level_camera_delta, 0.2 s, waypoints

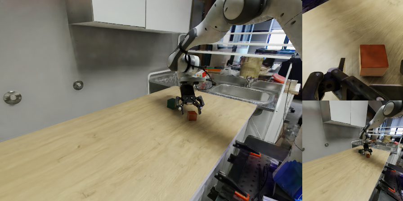R 217 349 707, 5 64 -77, -100 2 -4, 88. Camera 374, 1 36 93, 100 -2 0

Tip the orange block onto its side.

R501503495503498503496
